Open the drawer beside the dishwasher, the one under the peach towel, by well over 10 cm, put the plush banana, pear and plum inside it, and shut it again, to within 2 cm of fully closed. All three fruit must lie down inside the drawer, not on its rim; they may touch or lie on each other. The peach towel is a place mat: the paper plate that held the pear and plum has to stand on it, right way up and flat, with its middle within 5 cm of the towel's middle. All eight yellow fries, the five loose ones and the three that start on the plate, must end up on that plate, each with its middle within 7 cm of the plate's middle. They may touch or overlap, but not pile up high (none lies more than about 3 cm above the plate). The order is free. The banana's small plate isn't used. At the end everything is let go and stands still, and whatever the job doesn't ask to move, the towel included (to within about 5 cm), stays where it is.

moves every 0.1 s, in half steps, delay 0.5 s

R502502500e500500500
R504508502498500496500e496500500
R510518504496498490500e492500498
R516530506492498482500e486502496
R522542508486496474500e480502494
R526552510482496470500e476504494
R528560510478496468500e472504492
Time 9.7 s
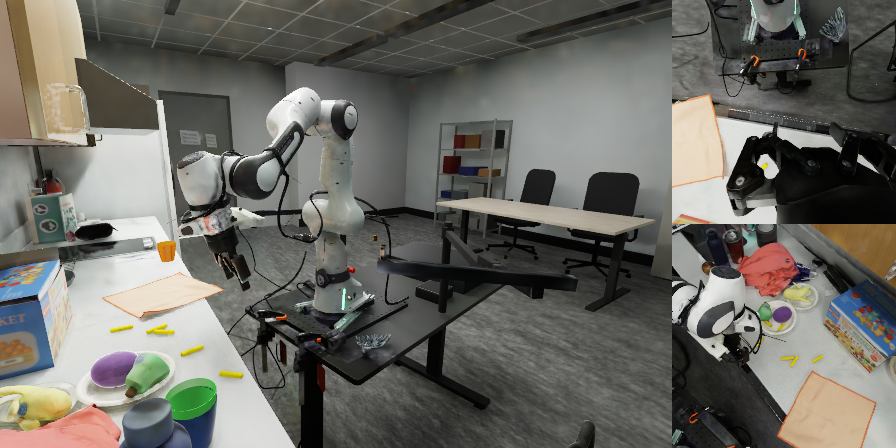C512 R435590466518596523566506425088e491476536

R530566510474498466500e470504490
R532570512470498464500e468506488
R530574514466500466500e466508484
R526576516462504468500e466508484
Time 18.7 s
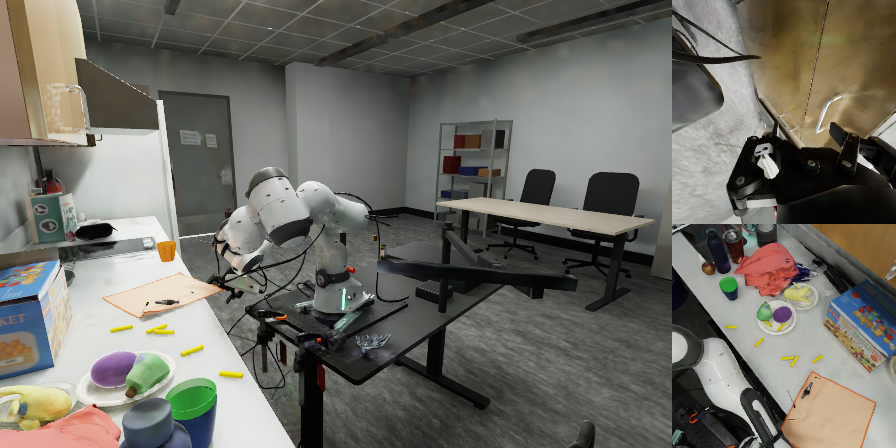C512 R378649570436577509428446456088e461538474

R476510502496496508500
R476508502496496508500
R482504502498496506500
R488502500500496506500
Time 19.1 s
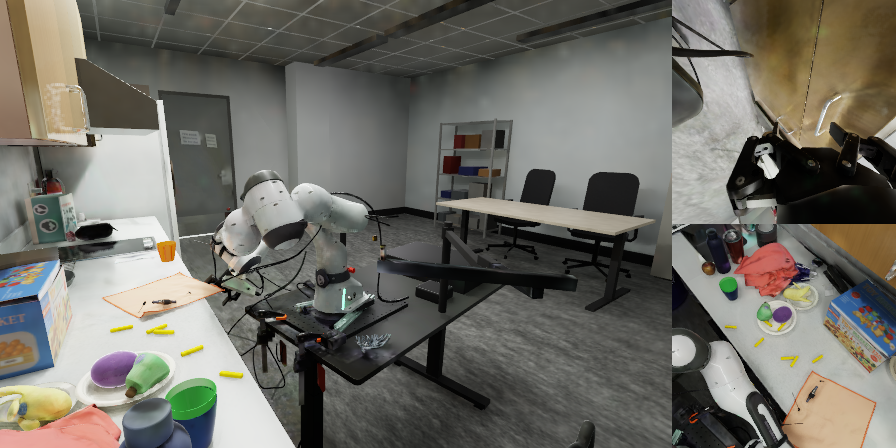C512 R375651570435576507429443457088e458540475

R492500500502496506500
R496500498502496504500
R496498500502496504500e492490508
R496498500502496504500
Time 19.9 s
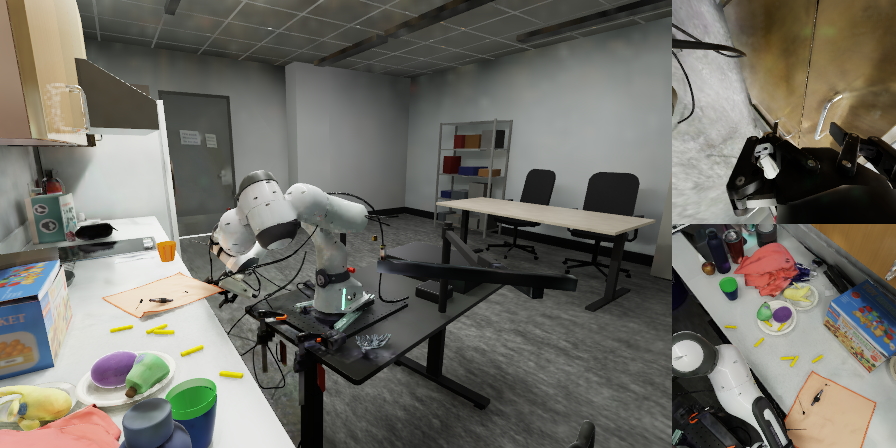C512 R371653570434575503430441459088e454540478

R498500496
R496502496
R492510498
R488516502
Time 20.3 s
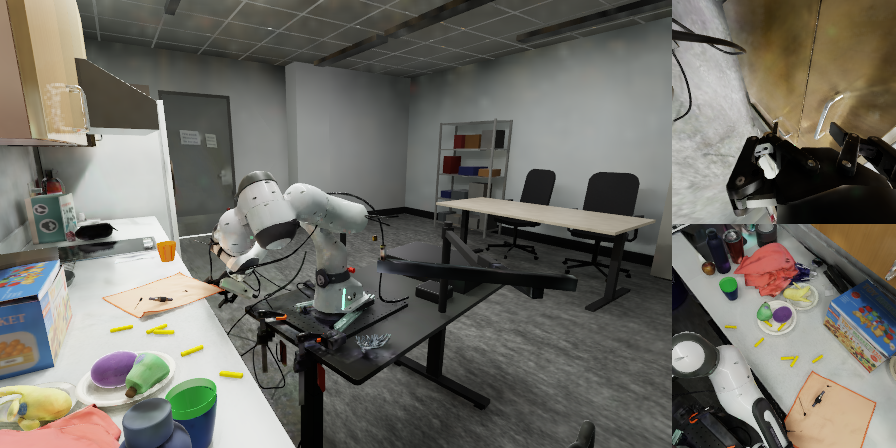C512 R371653571433574503432441457088e453540478

R484522504e478504514
R484524506e476506516
R482524508
R482524508
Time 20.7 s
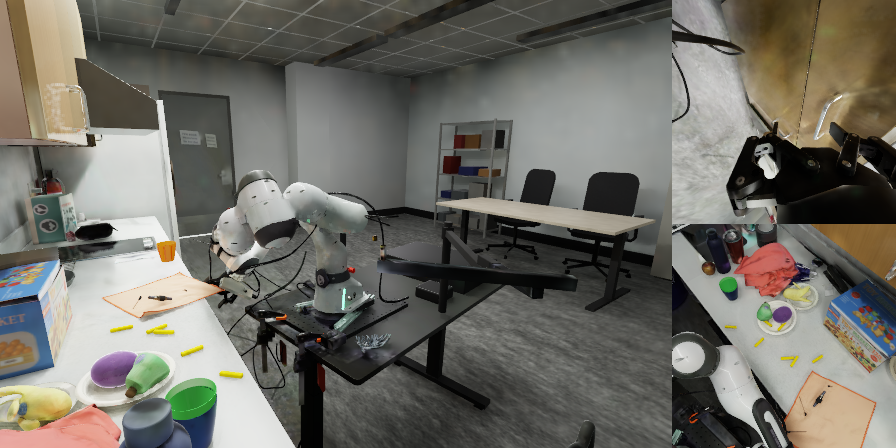C512 R370653570433574503432440457088e452540479

R486524508
R488526510
R500526516e484514508
R510524520506502498500e486512508
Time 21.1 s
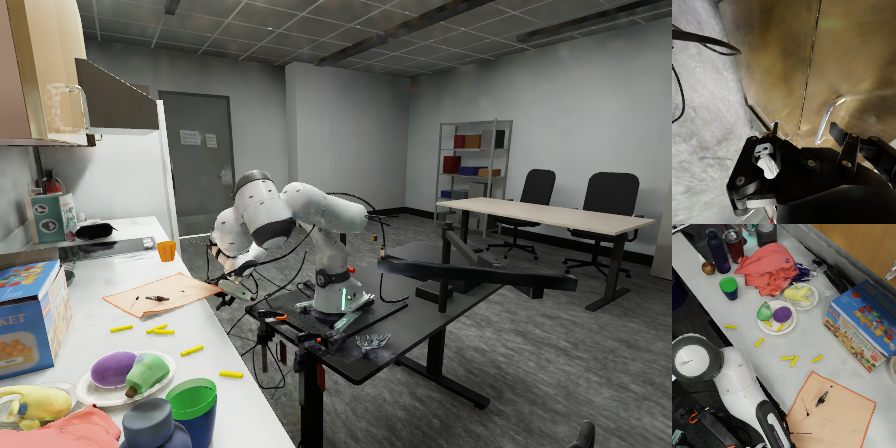C512 R368656570432574502433439457088e450540480

R518522524506504498500
R524520524504504496500
R536514528506504494500
R552512537510504490500
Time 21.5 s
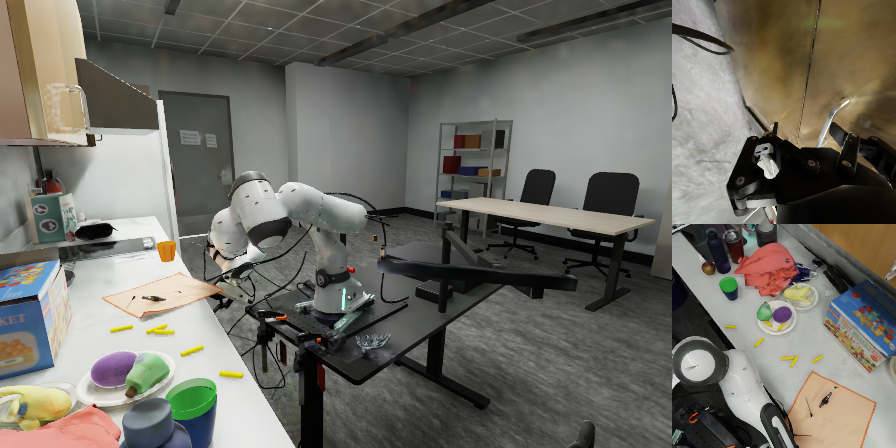C512 R366658569432573500434438458088e447540482

R577510553516506486500
R601508569520508482500e508500494
R619506581524510478500e510500490
R631506588524512476500
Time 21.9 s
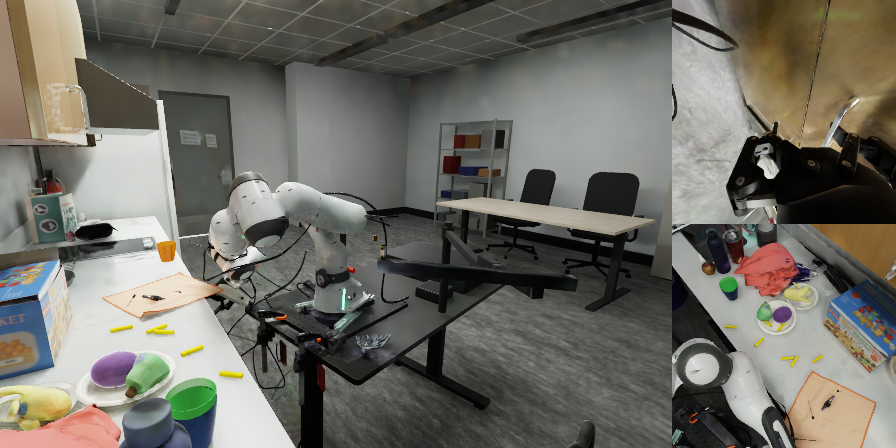C512 R366660571431572501434438458089e445541484

R635504588524512476500
R635504586522510476500
R633502584522508478500
R629502580520508478500
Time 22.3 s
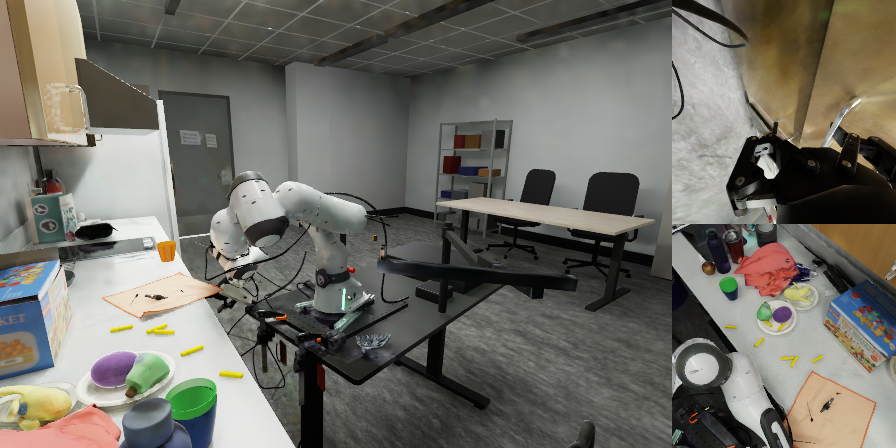C512 R370660574432573504433441455089e445540484

R619502573518506480500
R599502561516504482500
R587502553514502484500
R575502545512502486500e500522494
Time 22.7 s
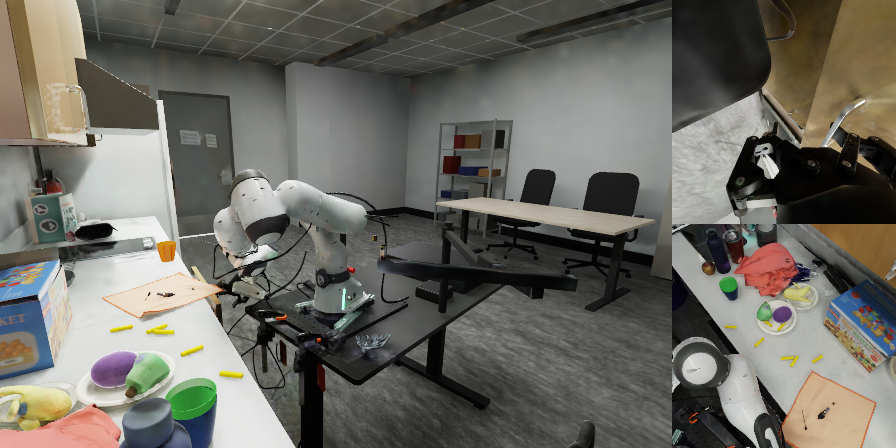C512 R383659583437576512428448453089e446539484

R567502541510502488500e498518496
R562502537508502488500
R560502535508502490500
R558502535506502490500
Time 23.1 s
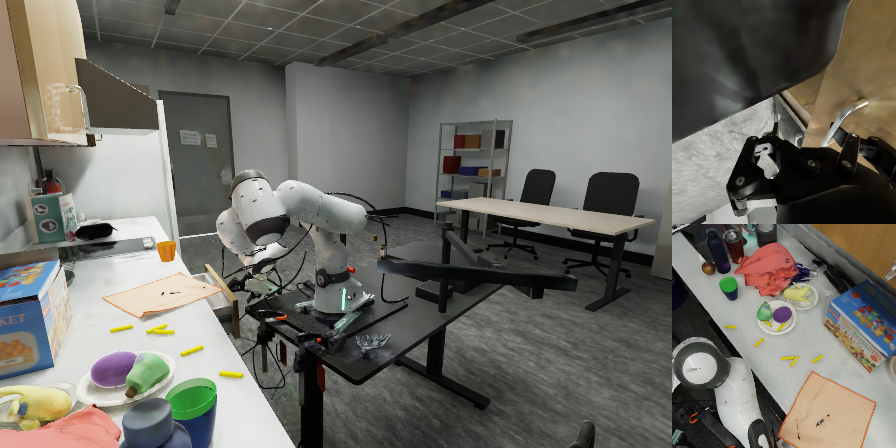C512 R396659591441579519424455452089e446539484

R558502533506502490500
R558502535506502490500
R560502535508502490500e492508506
R556502533506502490500e492504506
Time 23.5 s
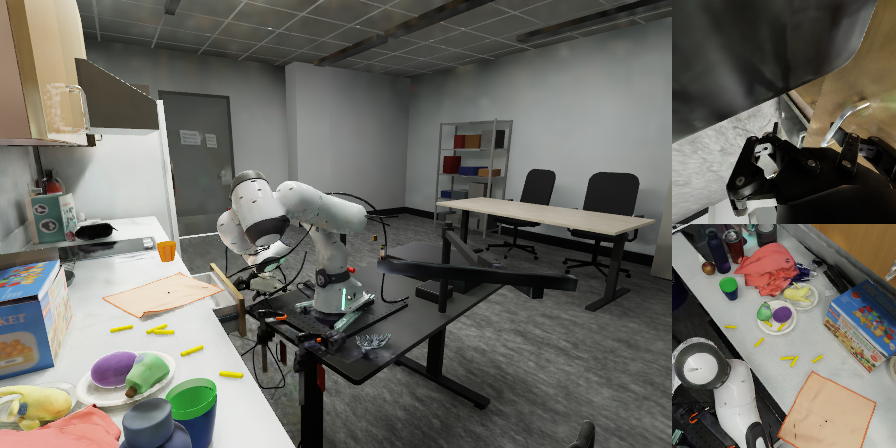C512 R400658594443579521423458451089e446540484

R550502529506504490500
R546502525504504492500
R542502521504504492500
R540502518504504492500
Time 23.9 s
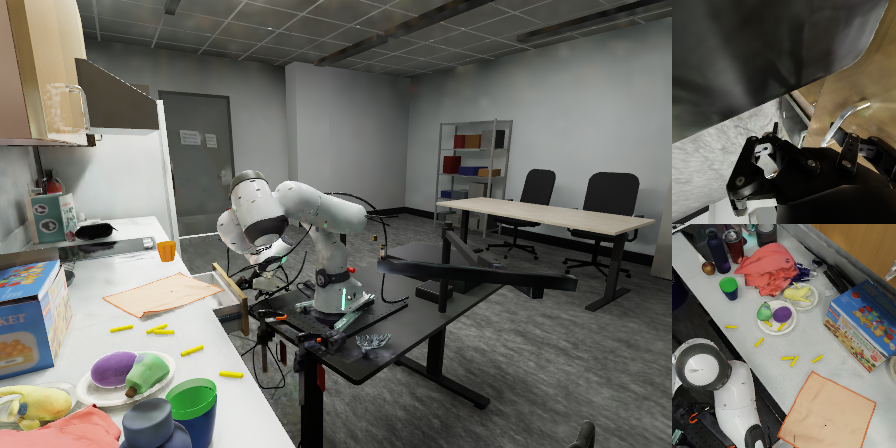C512 R402658595444580522423459450089e445540484

R538502518504504492500
R538502518504504492500
R536502516504504492500
R534502514504504492500
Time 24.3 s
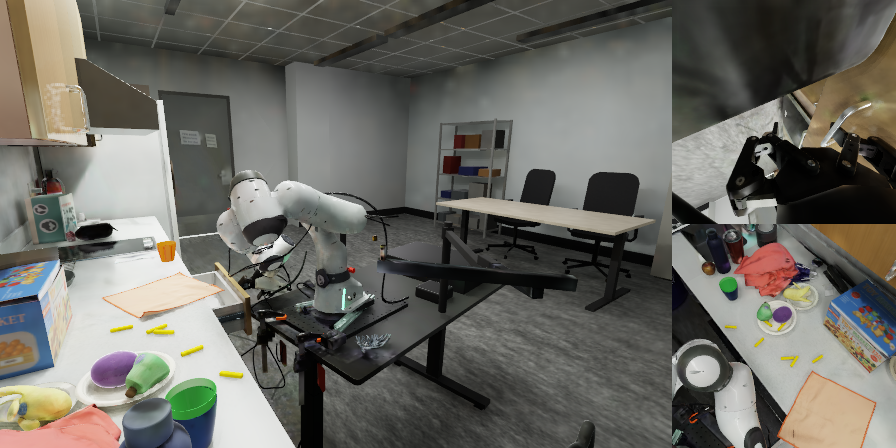C512 R404658597444580523423461449089e444540485

R530502514502502492500
R530502512502502492500
R530502512502502492500
R528500510502502492500
R526498508502502492500
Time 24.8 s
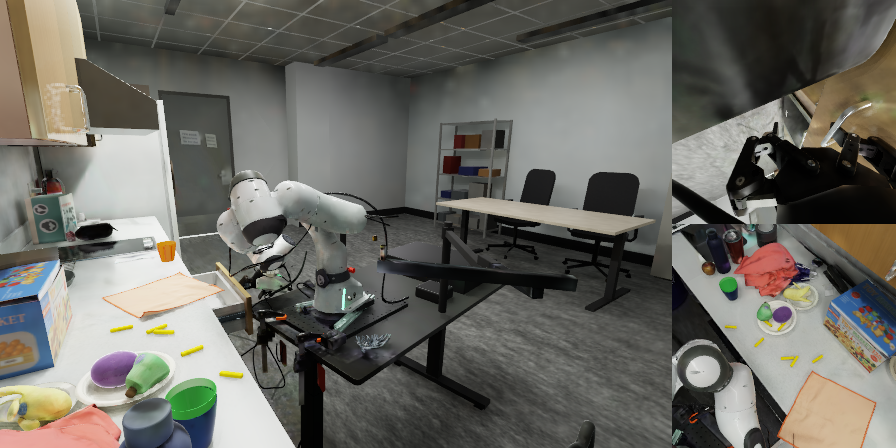C512 R405658597445580523423461450089e444540485

R520490500502502492500
R514482492502502492500
R520470486502502492500
R526456482502502494500e540444487
R536422472502514492500e574404481
R542392465502524488500
R533382456502538486500
R519388444498546484500
R509402438496552484500
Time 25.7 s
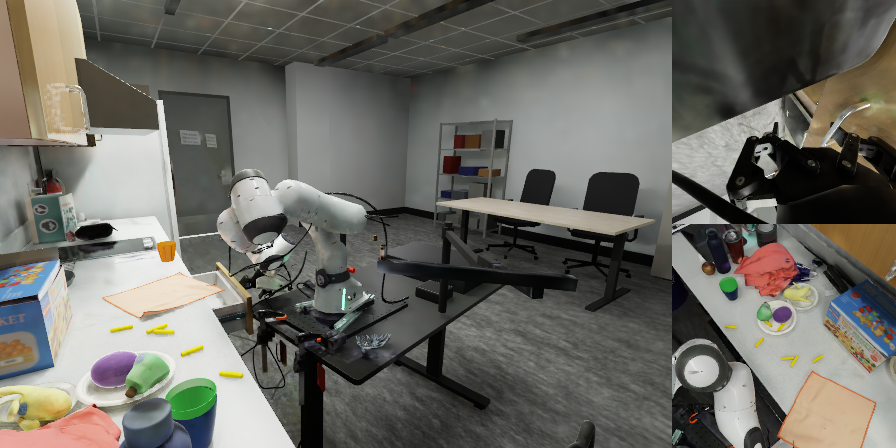C512 R406658597446581524422463450088e445537485

R497408442496554486500
R479402428496540494500
R465394412494526502500
R461396388492512508500
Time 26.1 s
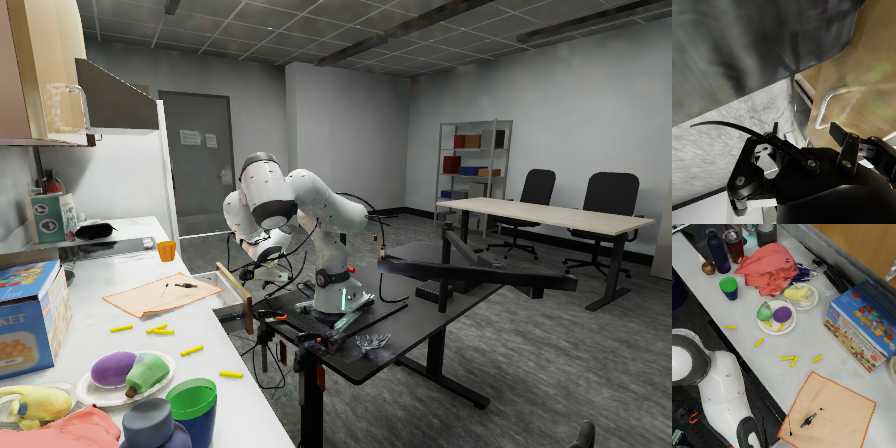C512 R410645596455583534414471458088e454525484

R462398372490504510500
R466406370490500510500
R470412374492498508500
R475436412494498506500
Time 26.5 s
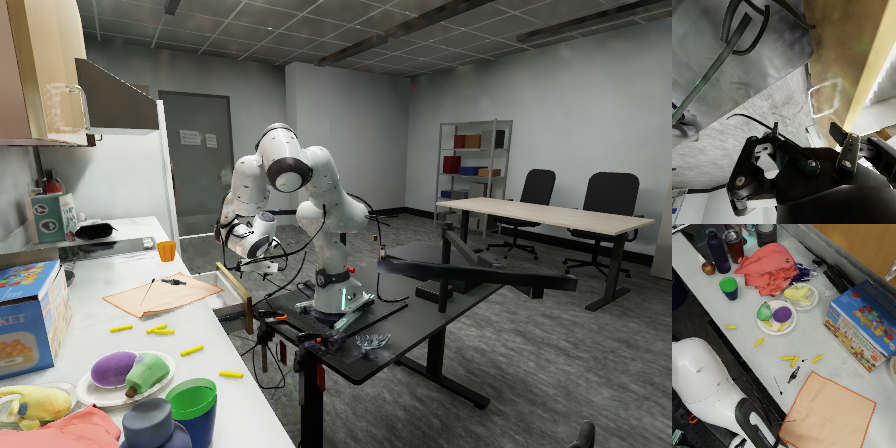C512 R412633589472585545405480477088e465503494

R483460446496500506500
R486476478496502506500
R488482494500504506500
R488482498502504506500
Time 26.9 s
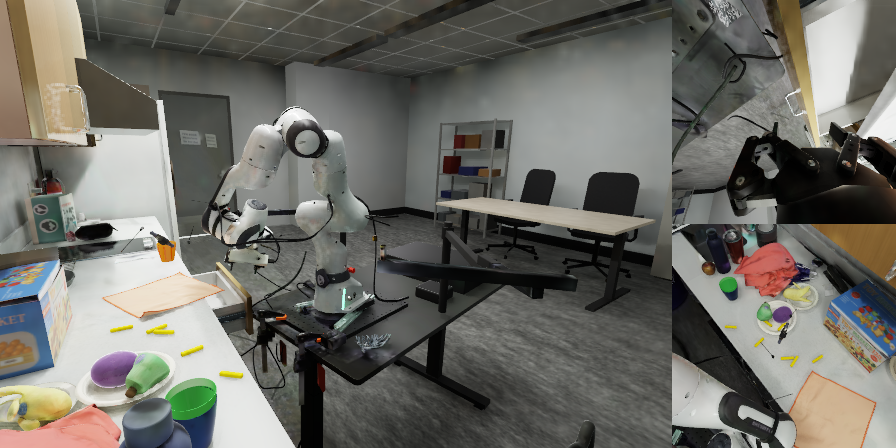C512 R407619573470585544405477479088e474486511

R488484498502502504500
R488484496
R488488496
R492492496e502502492
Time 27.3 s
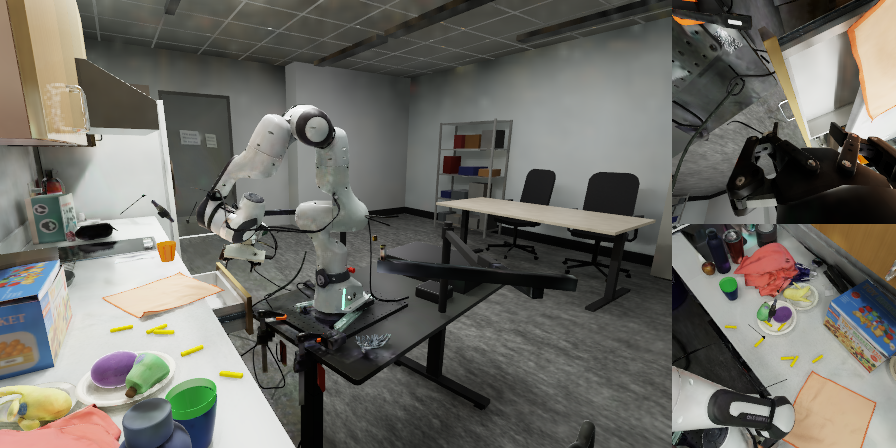C512 R406615564469586541405476478088e478482521

R494496498e502502492
hold
hold
hold
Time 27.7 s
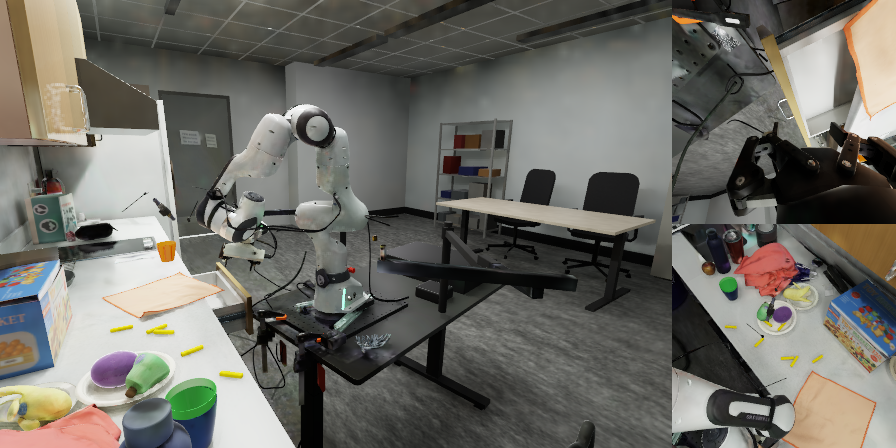C512 R406613564469585541405475479088e479481522

hold
hold
R498500504
R498500504
